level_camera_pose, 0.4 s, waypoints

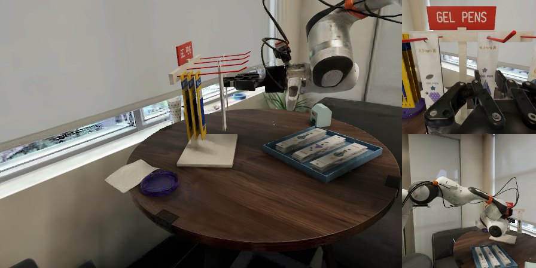R 58 178 790, -98 0 20, 20 0 98, 32. Camera 386, -4 39 92, 100 9 0
R515545447402500520520500598032

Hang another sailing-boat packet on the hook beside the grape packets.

R514545447402500520520500598047
